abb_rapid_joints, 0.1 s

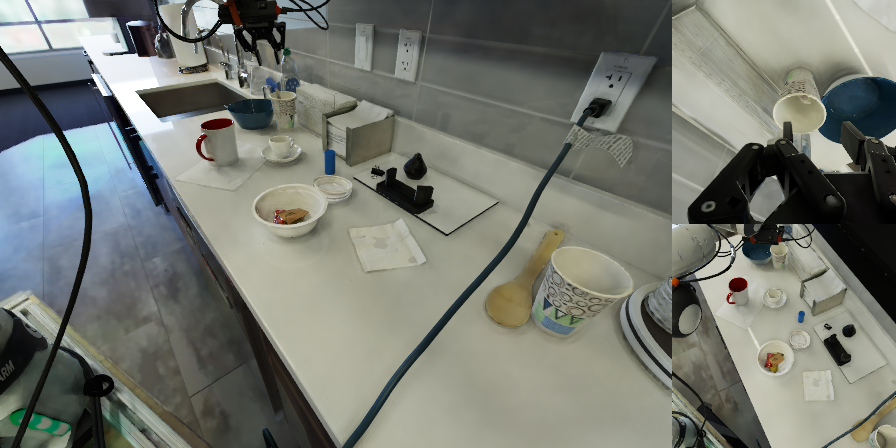R joints 20 40 -5 -68 5 130 -14, 803 236 233, 34 11 -93, -47 88 -7, 45. Camera 71 -423 404, 67 40 -63, 51 -86 -1
MoveAbsJ [19.9,40.4,-5.4,-67.6,4.6,129.6,-13.7], vmax, fine, tool0;
g_MoveTo 45.5;

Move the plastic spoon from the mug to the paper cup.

MoveAbsJ [20.5,37.5,-5.7,-71.9,4.1,129.7,-13.4], vmax, fine, tool0;
g_MoveTo 45.4;
